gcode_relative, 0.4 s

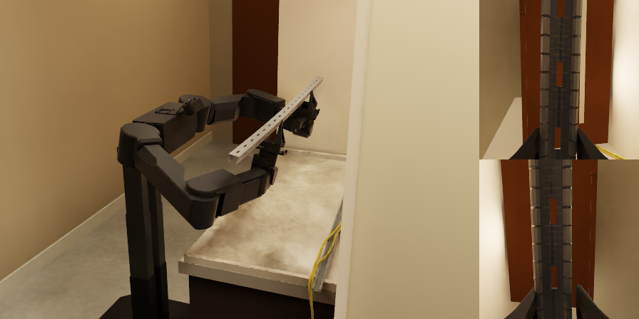R 513 -61 345, 16 27 95, -99 -1 16, 26. L 513 350 346, 16 -32 94, 98 -1 -17, 26. Base. Camera 944 -1593 805, -32 88 -34, 94 34 0

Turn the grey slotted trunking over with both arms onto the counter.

T1 G91 G1 X1.3 Y0.4 Z-1.5 A-0.5 B-8.9 C-0.4 S0.0
T2 G91 G1 X1.0 Y-2.0 Z-3.1 A-0.2 B-8.4 C-0.4 S0.0
